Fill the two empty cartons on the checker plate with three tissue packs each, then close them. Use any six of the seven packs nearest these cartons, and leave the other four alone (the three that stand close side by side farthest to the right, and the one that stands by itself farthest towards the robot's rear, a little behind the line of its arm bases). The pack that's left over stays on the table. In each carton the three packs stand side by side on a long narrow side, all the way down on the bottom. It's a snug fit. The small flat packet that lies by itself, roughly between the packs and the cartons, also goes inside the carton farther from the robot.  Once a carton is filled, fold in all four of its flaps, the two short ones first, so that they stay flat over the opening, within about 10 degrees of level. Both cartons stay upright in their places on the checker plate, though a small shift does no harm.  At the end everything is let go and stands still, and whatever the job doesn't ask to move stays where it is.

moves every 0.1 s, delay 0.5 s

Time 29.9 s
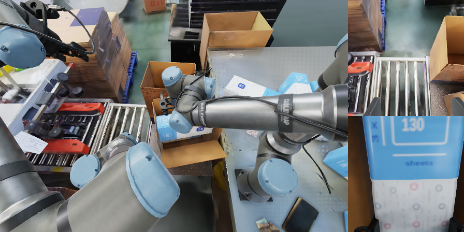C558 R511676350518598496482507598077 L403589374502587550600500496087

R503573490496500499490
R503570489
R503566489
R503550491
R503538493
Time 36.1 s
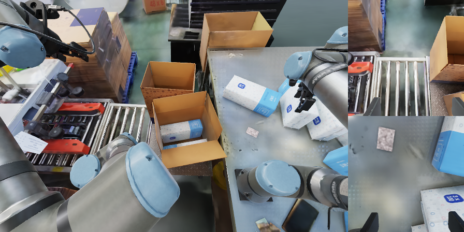C558 R645641346512599493542501591087 L403589374502587550600500496087

R554495446499510499500
R553496445499509499500
R551496444499509499500
R551496444500510499500
R551496444500510499500
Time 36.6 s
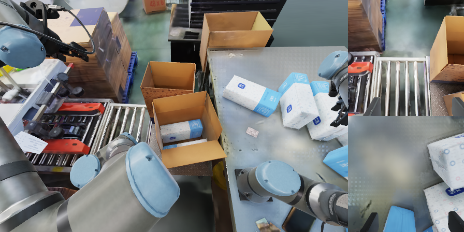C558 R669640327511599491555501584087 L403589374502587550600500496087

R551496443500510499500
R550496444500509499500
R549496445500509499500
R540497456500507499500
R530498466499506499500
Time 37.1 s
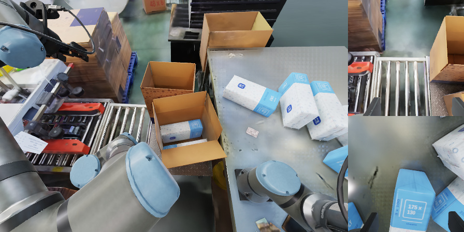C558 R695638300511599489568501573087 L403589374502587550600500496087

R515499484
R507499493
hold
hold
hold
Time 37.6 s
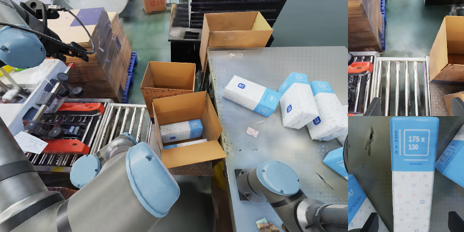C558 R714636278511599487577500564087 L403589374502587550600500496087

hold
R501515499
R502530499
R503549499
R504554499
R502550499
R501540499
R499521500
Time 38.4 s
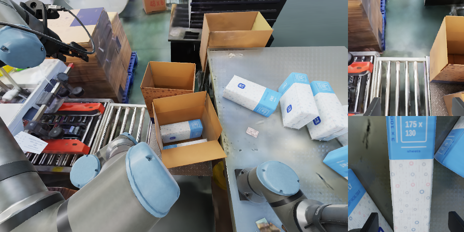C558 R716641276511598486578500563087 L403589374502587550600500496087

R499510500
R499501500
hold
hold
hold
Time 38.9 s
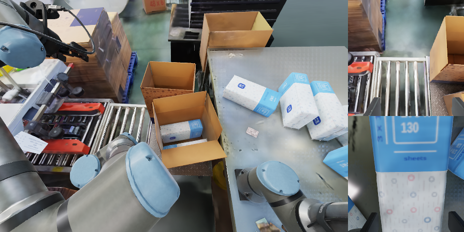C558 R717660276511598486578500563087 L403589374502587550600500496087

R500505499
R500509499
R500512500
R499512500
R500507500500499501460
R500503500500499501460
R500500500500500500460
R499501500500500500463
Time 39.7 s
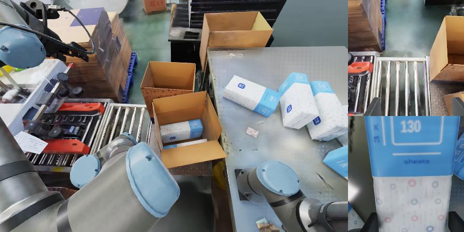C558 R717662276511598486578500563087 L403589374502587550600500496087

R499500500500500500463
R499500500500500501463
hold
R499485500
R500470500
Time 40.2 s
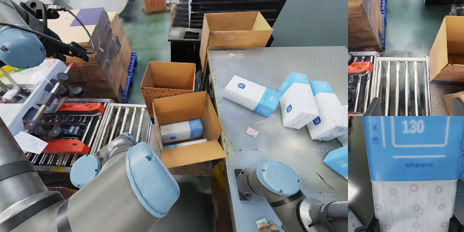C558 R717664276511598486578500563077 L403589374502587550600500496087

R501444500
R502431500
R501421500
R501421500
R492425510501498499490
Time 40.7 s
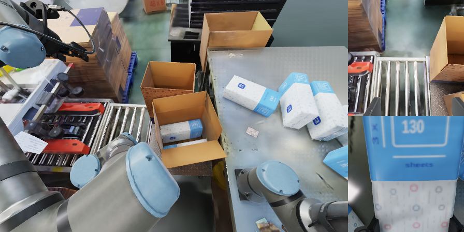C558 R717660276510599486578501563077 L403589374502587550600500496087

R483429520501497499490
R465454539501494499490
R456475549500492499490
R448496557500490500490
R449499556500490500490
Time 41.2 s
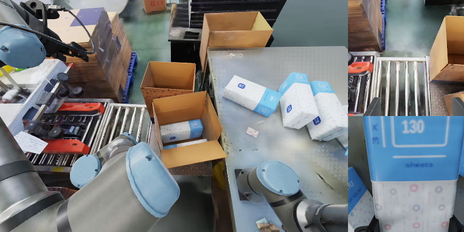C558 R717627276510599486577501563077 L403589374502587550600500496087

R448501557500490500490
R447501558500490500490
R447501557500491500490
R447501556500491500490
R446502555500491500490
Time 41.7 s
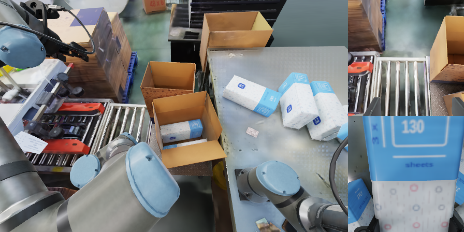C558 R698616298512599488569500572077 L403589374502587550600500496087

R444502555500490500490
R442502552500490500490
R440501549500490500490
R437502545500490500490
R435502543500489500490
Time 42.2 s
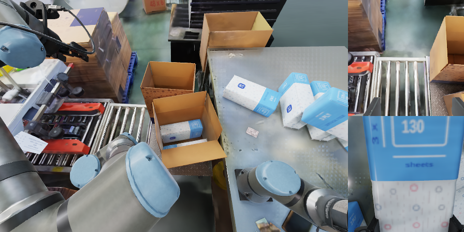C558 R673616324514599490557500582077 L403589374502587550600500496087

R432502538500489500490
R431502535500489500490
R429502530500490500490
R428502528500490500490
R426502522500490500490
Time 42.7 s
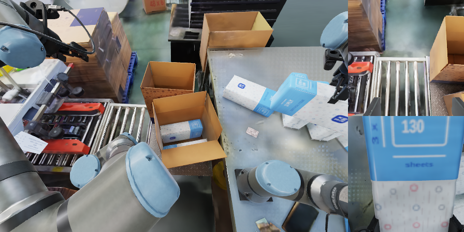C558 R646618347516598492543500590077 L403589374502587550600500496087

R424501519501489500490
R423501513501489500490
R422502511500489500490
R422501506500490500490
R422501503500490500490
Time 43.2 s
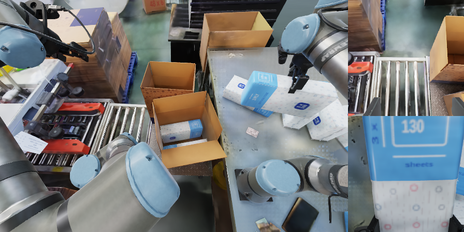C558 R614619361517598495527500596077 L403589374502587550600500496087

R423501497500490500490
R423501495500490500490
R423501491500491501490
R423501489500491501490
R422501487500491501490
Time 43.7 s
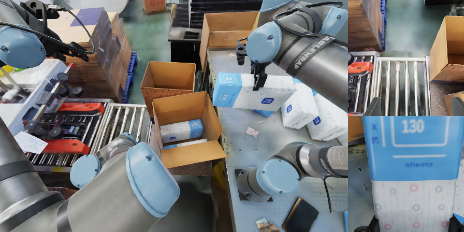C558 R578620365518598498511500599077 L403589374502587550600500496087

R422501487500491500490
R423500487500491500490
R425501488500491500490
R438500490500493500490
R452500492500494500490
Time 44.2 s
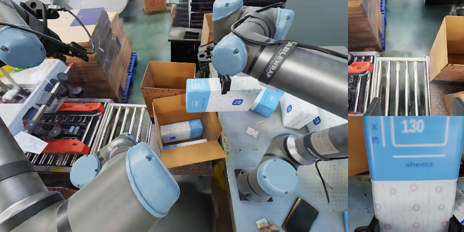C558 R544621361517598501496500600077 L403589374502587550600500496087

R476499496
R490499498
hold
hold
R499513501
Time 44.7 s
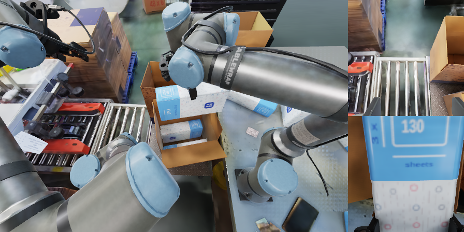C558 R513622356518598503483500599077 L403589374502587550600500496087

R499527501
R500552500
R501565500
R501576500
R500575500
R500576500
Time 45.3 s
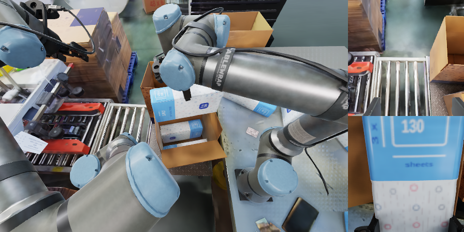C558 R511624356517598503482500598077 L403589374502587550600500496087

R501576500
R501576500
R501576500
R501573500
R501570500
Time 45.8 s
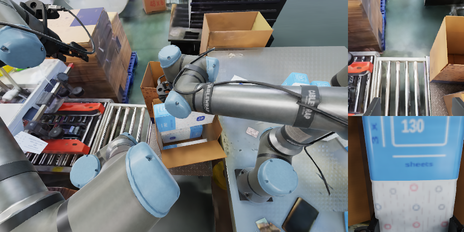C558 R510657356517598503482500598077 L403589374502587550600500496087

R502554500
R502540499
R502528499
R501526499
R501531500
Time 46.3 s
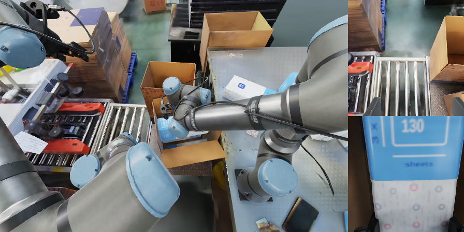C558 R510690356517599503482500598077 L403589374502587550600500496087

R501537499
R502549499
R502555499
R502557500
R501554500
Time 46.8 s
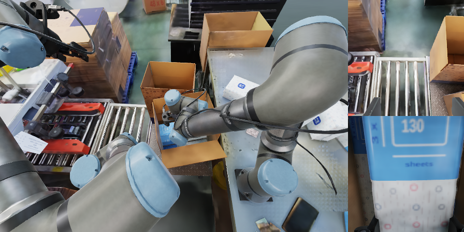C558 R510705356517599503482500598077 L403589374502587550600500496087

R501544500
R500535500
R501518500
R500508500
hold
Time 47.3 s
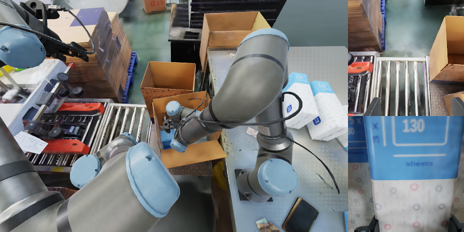C558 R510729356517598503482500598077 L403589374502587550600500496087

hold
R500500500501501500514
R500500500501501500510
R501500500500500500510
R501500500500500500505
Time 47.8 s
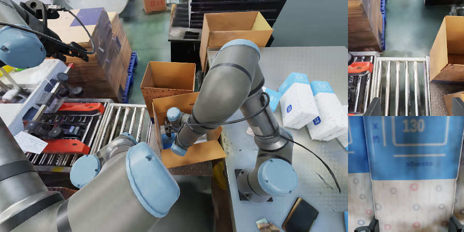C558 R510737356517598503482500598077 L403589374502587550600500496087

R501487499
R500474500
R501458500
R501451500
R502438499
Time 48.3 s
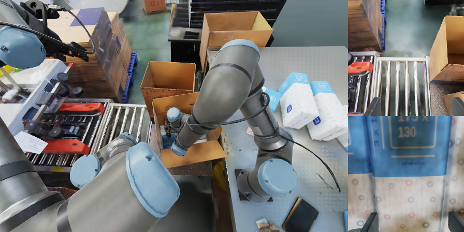C558 R510737356517598503482500598087 L403589374502587550600500496087

R503430499500499501500
R504425500
R504425500499500502500
R504425501499500503500
R505425501499500504500
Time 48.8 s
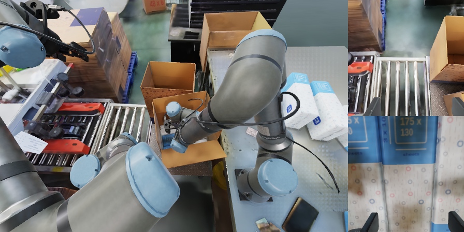C558 R510722356517598503483500598087 L403589374502587550600500496087

R506425501500500504500
R506425501499500503500
R505426501499500503500
R505428501499500503500
R504443501
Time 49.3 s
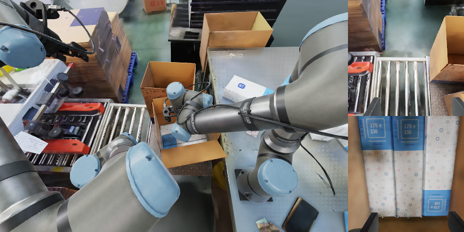C558 R513685356514599503482500598087 L403589374502587550600500496087

R504457501
R502480500
R501491500
hold
hold
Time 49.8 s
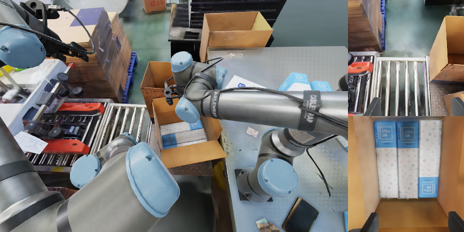C558 R515655356510600502482500598087 L403589374502587550600500496087

R486504498500500501500
R473506495500500502500
R450511491500500503500
R438513489499500503500
R428516487499500503500
R428516487499500503500
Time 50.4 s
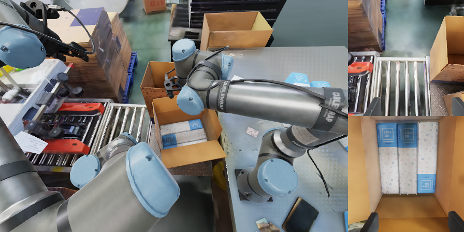C558 R515648356509600502482500598087 L403589374502587550600500496087

R427516486500500503500
R428516487499500503500
R435523488499500503500
R443531490499500503500
R473540495
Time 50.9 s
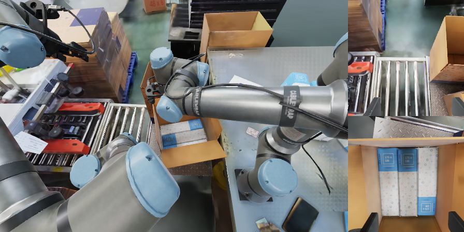C558 R488654352504600501482500598087 L403589374502587550600500496087

R498544500
R533534505
R550520509
R559516511
R555523511
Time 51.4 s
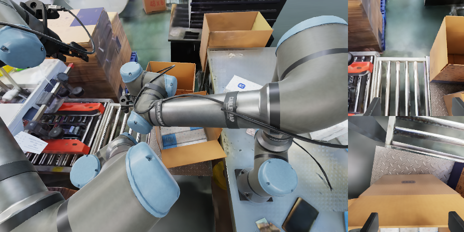C558 R462663347500600500482500598087 L403589374502587550600500496087

R546536509
R540543508
R528544505
R519540503
R509531501
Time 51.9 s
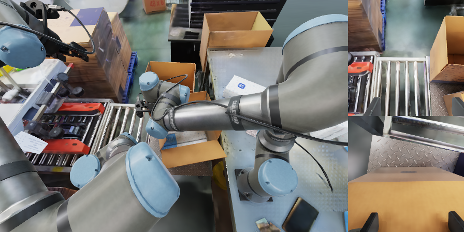C558 R478676350500600500482500598087 L403589374502587550600500496087

R506525501
R503514501
R503506501
hold
hold
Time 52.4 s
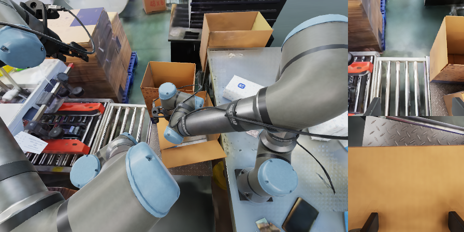C558 R492695353499600500482500598087 L403589374502587550600500496087

hold
R513491502
R524482504
R543467508
R553459510
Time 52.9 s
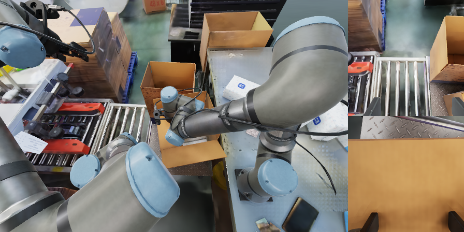C558 R493698353499600500482500598087 L403589374502587550600500496087

R561452511
R561452511
R562452511
R562453512
R563455512
R564457512
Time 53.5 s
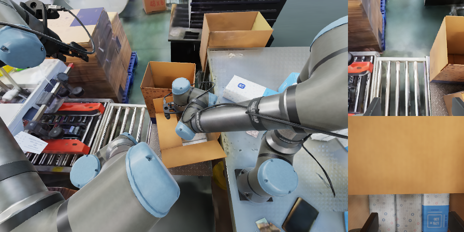C558 R511684356500600500482500598087 L403589374502587550600500496087

R568474513
R571490514
R550524510
R527543505
R483542497
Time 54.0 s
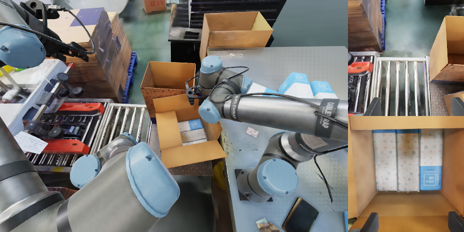C558 R540663361500600500482500598087 L403589374502587550600500496087

R459524492
R439517489
R440522489
R447535491
R453543492
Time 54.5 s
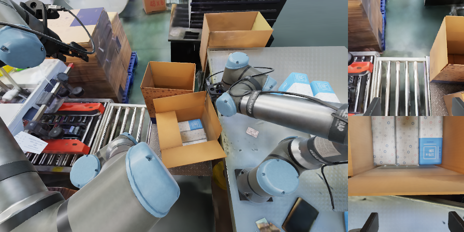C558 R559671365500600500483500598087 L403589374502587550600500496087

R469546494
R478543495
R490533498
R493527498
R498513499
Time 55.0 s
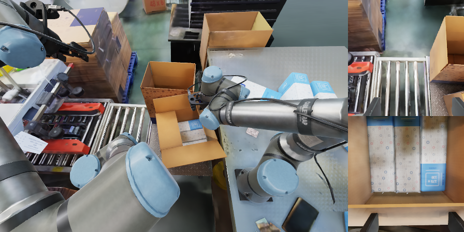C558 R535682361500600500482500598087 L403589374502587550600500496087

R499507499
hold
hold
hold
hold
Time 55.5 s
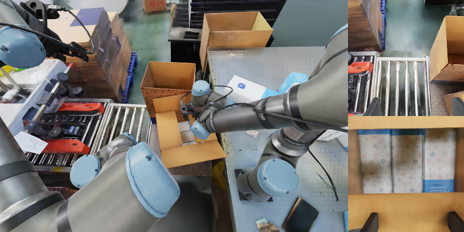C558 R528698359500600500482500598087 L403589374502587550600500496087

R493486503502500500500
R486473506505500501500
R475449511509500502500
R470439514511500502500
R465428516512500502500
R465429516513500502500
R467441531511500502500
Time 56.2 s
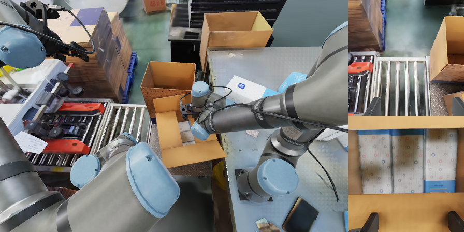C558 R526694360500600502482498598087 L403589374502587550600500496087

R469454546509500502500
R479492554504500501500
R486519550
R497540520
R501538492
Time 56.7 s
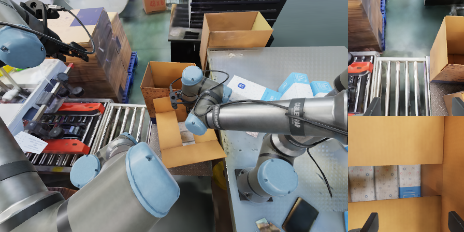C558 R511665367496598520483479596087 L403589374502587550600500496087

R508528457496500499500
R510517445494500499500
R511517438489500498500
R511525441487500498500
R509538452486500497500
